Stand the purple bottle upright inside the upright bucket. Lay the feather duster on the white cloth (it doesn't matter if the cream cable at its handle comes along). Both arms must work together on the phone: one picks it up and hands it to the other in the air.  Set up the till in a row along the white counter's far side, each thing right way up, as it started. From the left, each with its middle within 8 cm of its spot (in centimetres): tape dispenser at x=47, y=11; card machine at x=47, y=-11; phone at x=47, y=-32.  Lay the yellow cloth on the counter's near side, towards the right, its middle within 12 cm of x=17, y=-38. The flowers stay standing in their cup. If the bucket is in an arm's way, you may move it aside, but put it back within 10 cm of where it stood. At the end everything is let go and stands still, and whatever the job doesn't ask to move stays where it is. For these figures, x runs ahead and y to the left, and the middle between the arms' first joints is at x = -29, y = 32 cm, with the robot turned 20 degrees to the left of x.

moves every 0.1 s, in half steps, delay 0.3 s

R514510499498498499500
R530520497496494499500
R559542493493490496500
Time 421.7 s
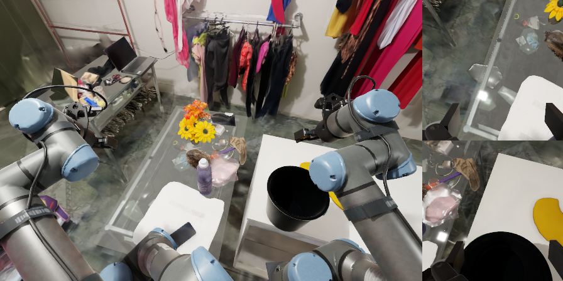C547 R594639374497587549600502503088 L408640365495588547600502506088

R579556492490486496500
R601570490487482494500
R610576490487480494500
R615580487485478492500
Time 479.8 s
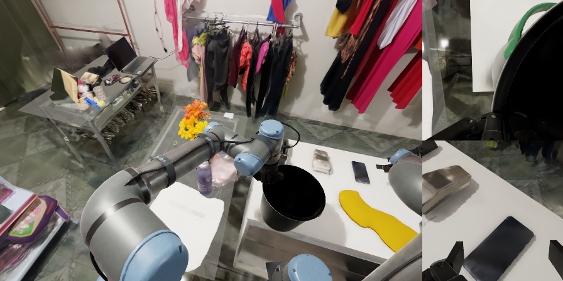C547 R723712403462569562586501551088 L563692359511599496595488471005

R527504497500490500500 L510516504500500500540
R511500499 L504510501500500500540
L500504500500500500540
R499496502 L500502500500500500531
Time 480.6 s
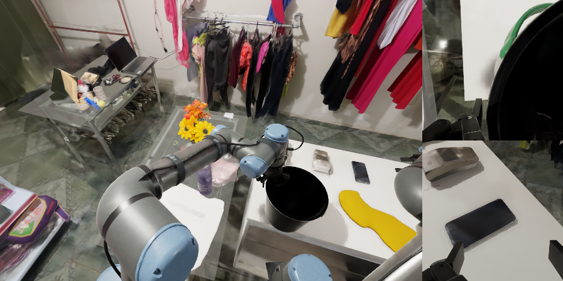C547 R739713402448568552571501570088 L568697360512599496595488471046

hold
L499480502
L497460500
L488422505500502500500
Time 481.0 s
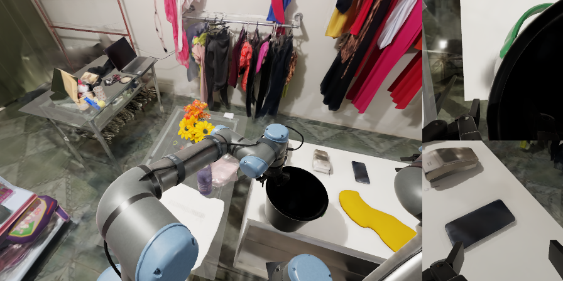C547 R739713402449568552571500570088 L568697360512599496595488471049

L479400508501504498500
L443406522507514498510
L413426533511522496510
L377460547515532495515
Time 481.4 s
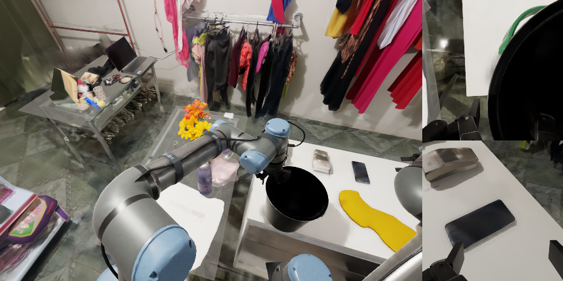C547 R739713402449568552571500570088 L567689360511599496595488470049

L365480552517534493506
L358496554518536495511
L359494552518536495506
L359494552518538495512
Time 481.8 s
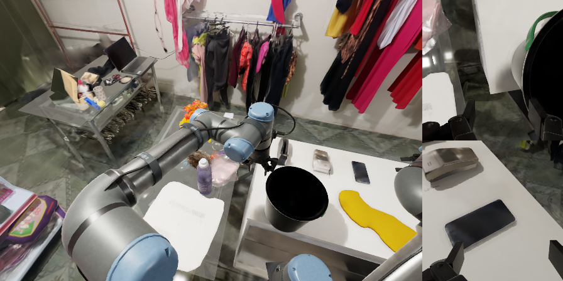C547 R739713402449568552571500570088 L550678367513599501589488456061

L359494552517538493507
L358494554518536495512
L359494552518536495506
L370494548517534496510
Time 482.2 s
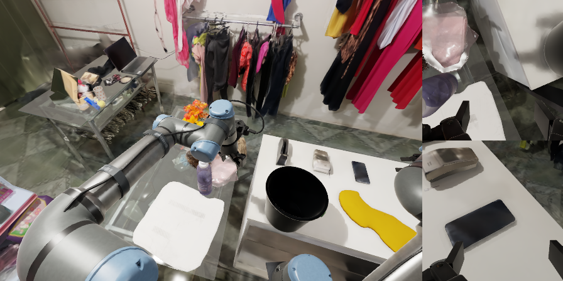C547 R739713402449568552571500570088 L524677376518598508575492435073

L381496545515532495505
L413496533511522496506
L438496523508514497500
L472496510503506500500
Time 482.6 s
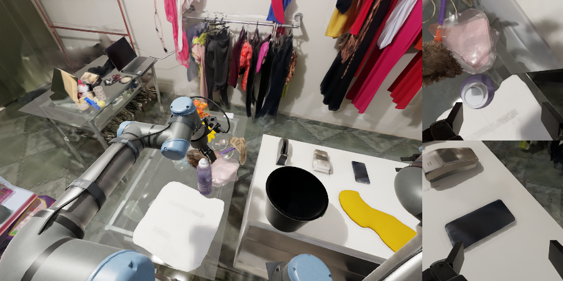C547 R739713402449568552571500570088 L499677386524596513558497419084

L487498502
hold
hold
hold
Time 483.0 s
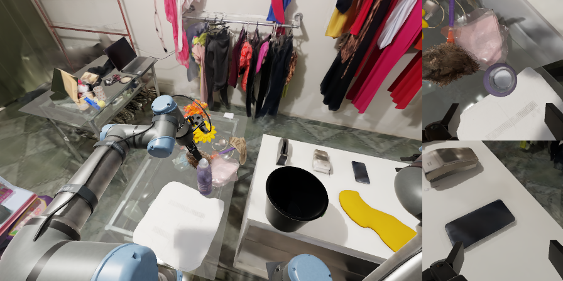C547 R739713402449568552571500570088 L488677390526595515551500414087

L506516502
L510532504
L520564507500500500487
L525580508500500500487
L526580510500500500483
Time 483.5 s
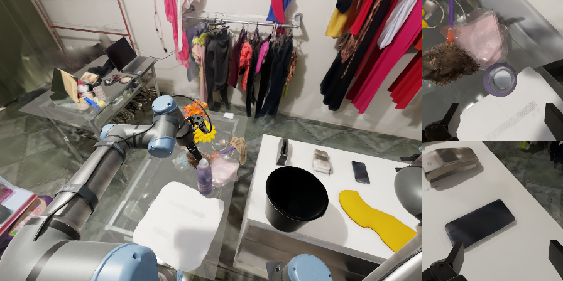C547 R739713402449568552571500570088 L489678390526595515551500414087

L522568508500500500495
L516554506
L513550506
L510540506
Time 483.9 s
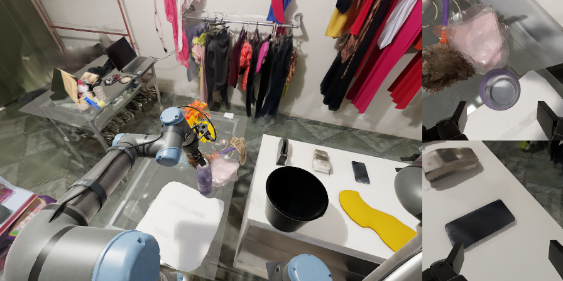C547 R739713402449568552571500570088 L493691391526595516551500414073

L510536506
L506522502500500500460
L503512500500500500460
L498502499500500500460
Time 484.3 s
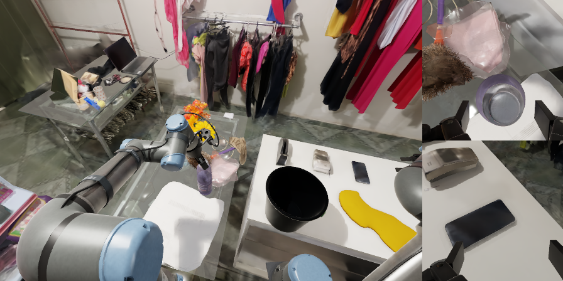C547 R739713402449568552571500570088 L496699393526595516551500414070

L500502500500500500460
L500502500500500500460
L500502500500500500460
L500482500500500500460
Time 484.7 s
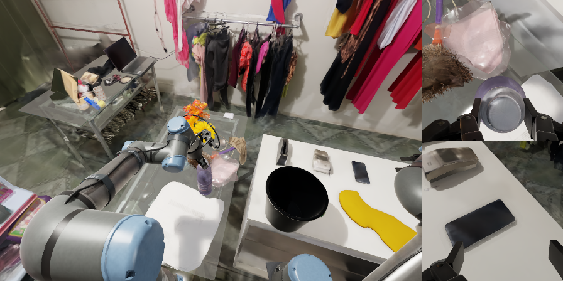C547 R739713402449568552571500570088 L496701393526595516551500414046

L501462498
L507418498
L513388498
L525368493
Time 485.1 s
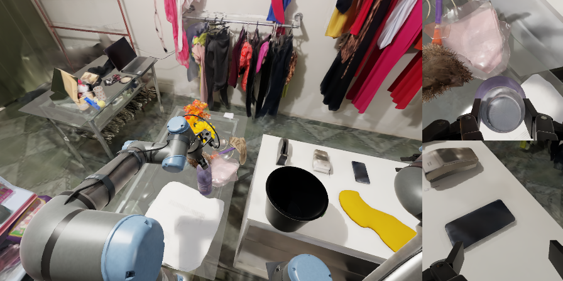C547 R739713402449568552571500570088 L496700393526595515551500414046

L532368488
L548366481
L558366479
L577372469
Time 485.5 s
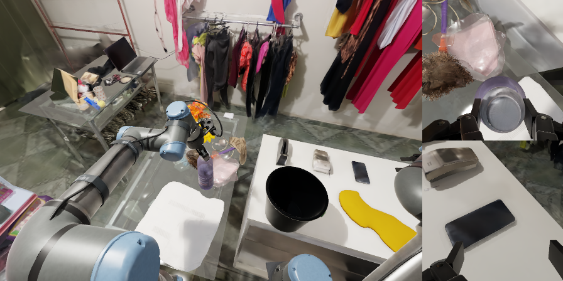C547 R739713402449568552571500570088 L499681391526595515551500414046

L586378466
L596388459
L598392461
L605396459
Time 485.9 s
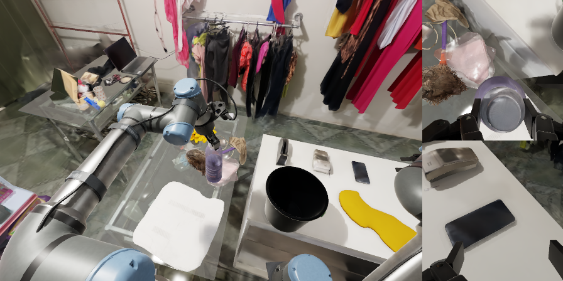C547 R739713402449568552571500570088 L511658387526595515551500414046

L605398459
L613410455
L619422452
L628444447
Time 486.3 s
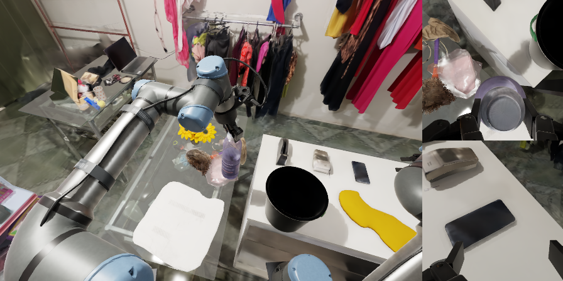C547 R739713402449568552571500570088 L529638379526595516551500414046

L632456446
L637478444
L639490444
L638502442
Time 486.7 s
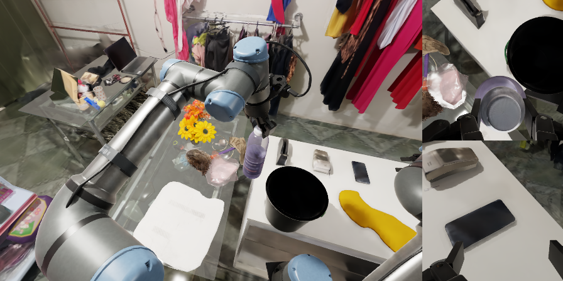C547 R739713402449568552571500570088 L551625370526595516551500414046

L638504442
L617534451
L598562461
L555604479
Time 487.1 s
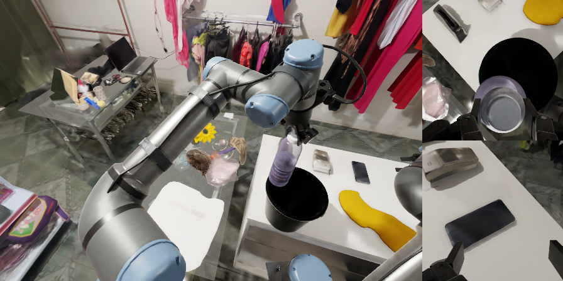C547 R739713402449568552571500570088 L577624360526595516551500414046

L530630489
L505648497
L507640495
L503634497
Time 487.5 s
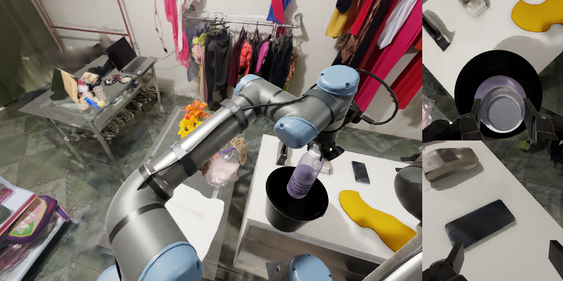C547 R739713402449568552571500570088 L593638353526595515551500414046

L503628497
L501598498
L503572500
L503550500
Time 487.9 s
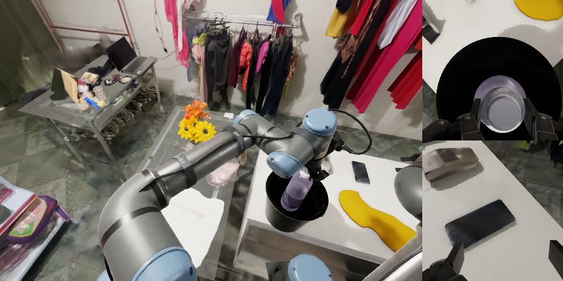C547 R739713402449568552571500570088 L593665353526595515551500414046

L503542500
L502534501
L502530501
L502518501500500500534
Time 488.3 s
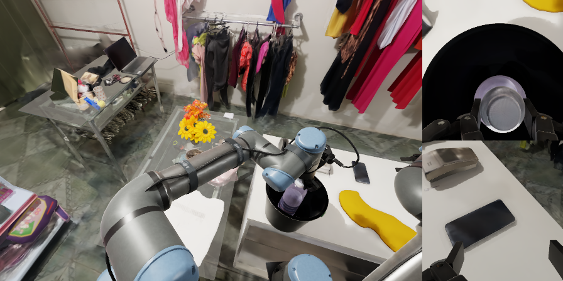C547 R739713402449568552571500570088 L593679352526595516551500414046

L502508501500500500534
L502500501500500500534
L502498501500500500526
L502498501500500500513
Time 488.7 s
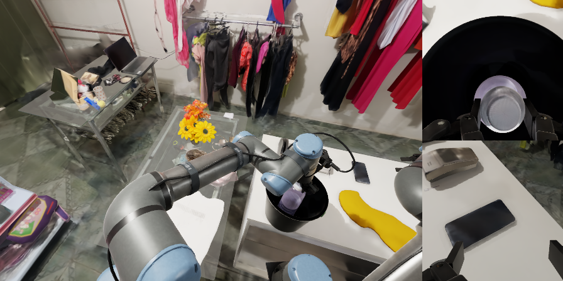C547 R739713402449568552571500570088 L594684352526595516551500414049

hold
hold
hold
L497482497
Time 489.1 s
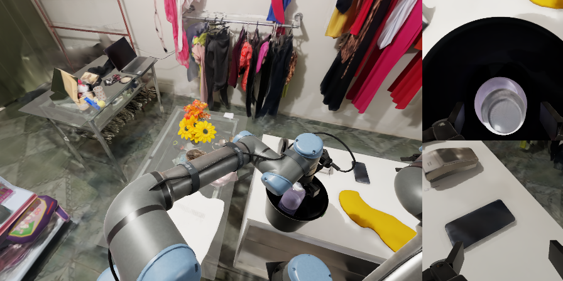C547 R739713402449568552571500570088 L594684352526595516551500414079

L493464496
L483438498
L477422502
L465440528
L457468553502498501500
L442502590503496503500
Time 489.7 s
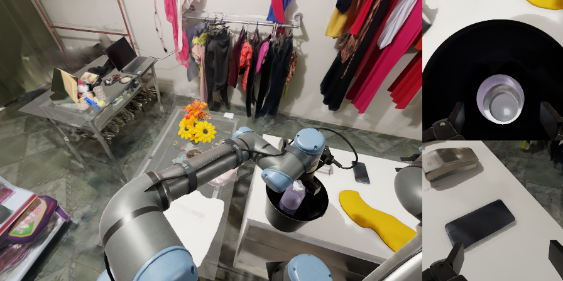C547 R739713402449568552571500570088 L592677352526595515551500414079

L435516605503496505500
L429524621503496505500
L429528621503496505500
L429528624503494505495
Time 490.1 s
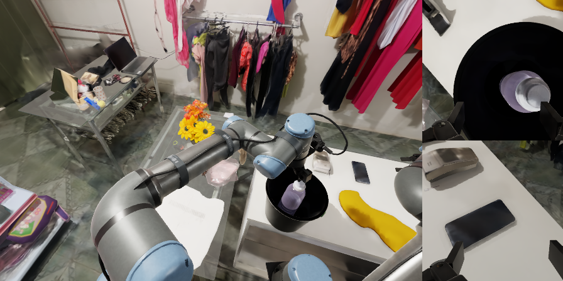C547 R739713402449568552571500570088 L584672363524596517552502414079

L430526622503494505495
L430528622503496505494
L427528623503496505500
L427530623503496505500
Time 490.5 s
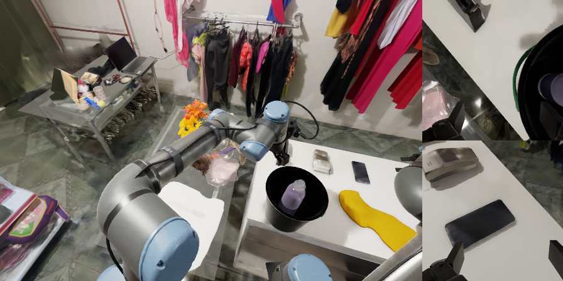C547 R739713402449568552571500570088 L570677386520596519554505416077

L429530621503496505500
L431540618502496507500
L433548617501496508500
L435564611499496510495
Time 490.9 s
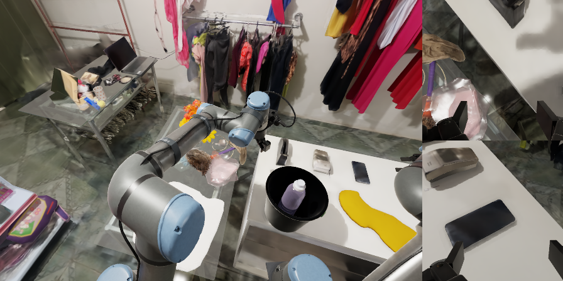C547 R739713402449568552571500570088 L557683408516596521556509418074

L436574604498498511495
L440590596495498514491
L444596592492500515500
L449608580490500515492
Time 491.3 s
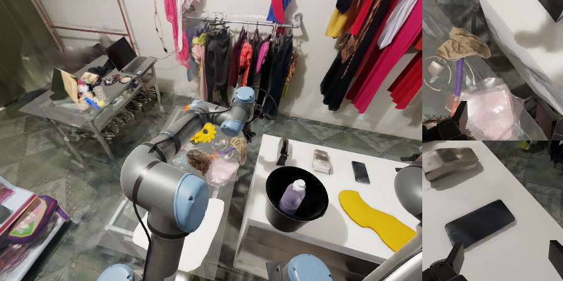C547 R739713402449568552571500570088 L545692429510597522557512419071

L452614573490500515500
L459610562491500516494
L463600555491500516500
L474570539492500512500
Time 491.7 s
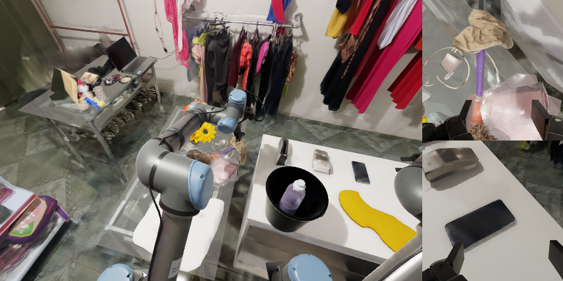C547 R739713402449568552571500570088 L535710445501599517557513419063

L482550527495500506500
L492522512
L495510506
hold
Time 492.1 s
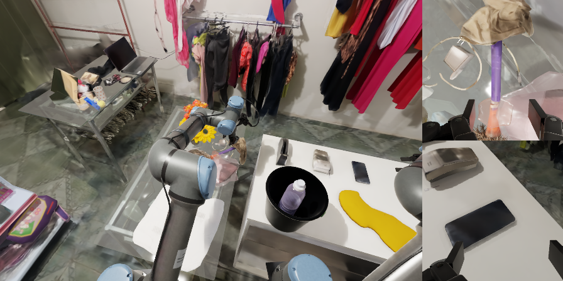C547 R739713402449568552571500570088 L529727454493599512555514418059

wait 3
L500516503500500500494
L500532503500500500494
L499560507499500502486
L501578508499500502491
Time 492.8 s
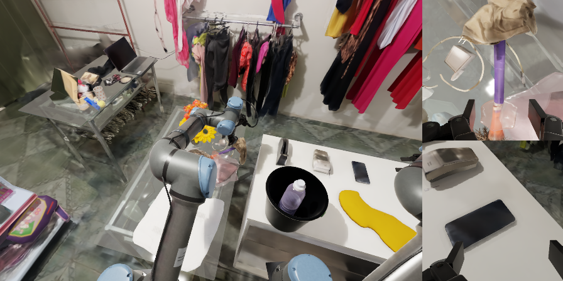C547 R739713402449568552571500570088 L528729455492599512555514418059

L499582510500500500486
L499570510500500500494
L498558506500500500494
L498548506
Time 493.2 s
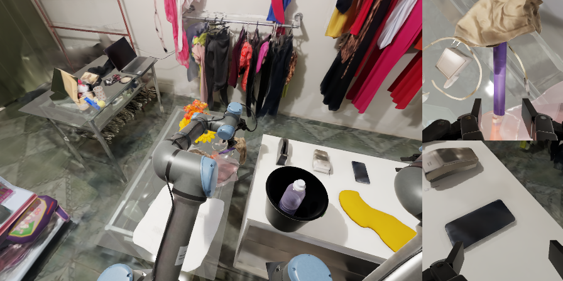C547 R739713402449568552571500570088 L529740457492599511555514418045

L496542505
L495544503
L496540502
L496534502
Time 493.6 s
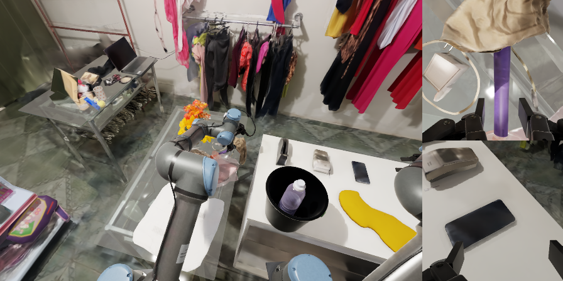C547 R739713402449568552571500570088 L528750459492599512555514418038

L497522500499500502462
L498512499499500502462
L500502500500500500463
L501500498500500500479
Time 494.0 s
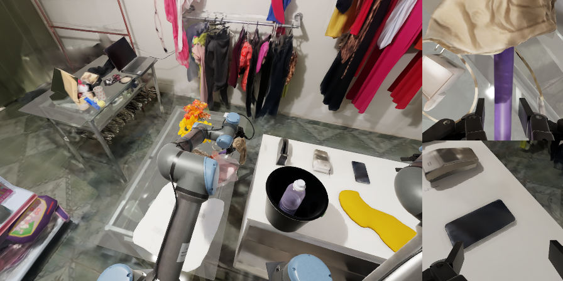C547 R739713402449568552571500570088 L528756459492599512555514418038

L501500498500500500490
L501500498500500500490
L500500500500500500490
hold
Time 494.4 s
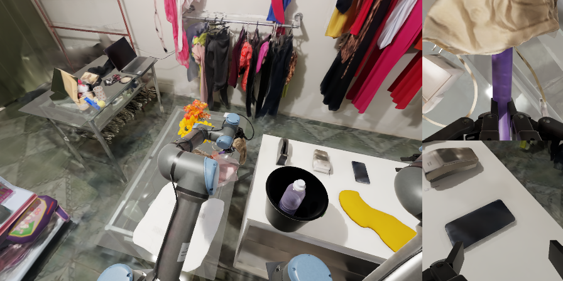C547 R739713402449568552571500570088 L528757459492599512555514418011

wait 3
L485496490
L472494481
L457488470
L451486471
L466468465
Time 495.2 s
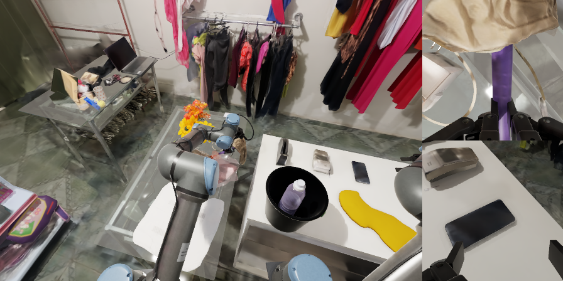C547 R739713402449568552571500570088 L526757458492599511555514418011

L486456464
L513432458
L525420450
L527414441
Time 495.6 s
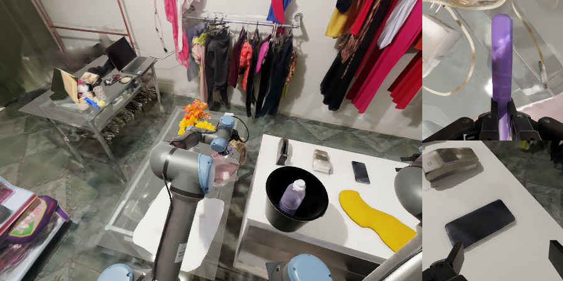C547 R739713402449568552571500570088 L519754452492599511555514418011

L520420435
L503434415
L486444397
L465464379
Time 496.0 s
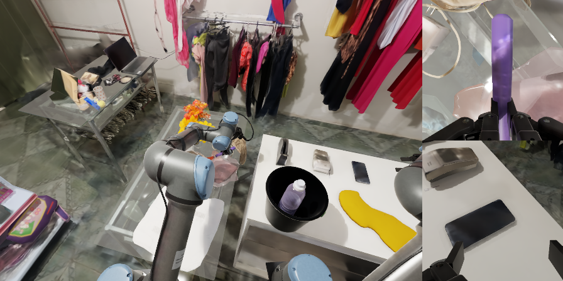C547 R739713402449568552571500570088 L523741442492599511555514418011

L452478373
L441492366
L440492368
L440494368
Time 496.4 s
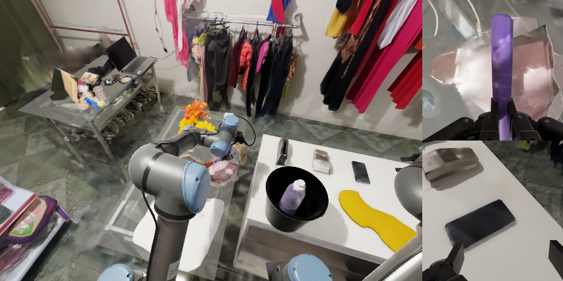C547 R739713402449568552571500570088 L520733423492599511555514418011

L442492369
L442496369
L439498369
L443512376
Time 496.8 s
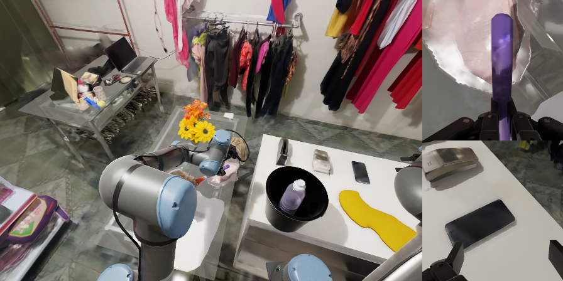C547 R739713402449568552571500570088 L509732398492599511555514418011

L450524384
L462542403
L467552416
L474564429
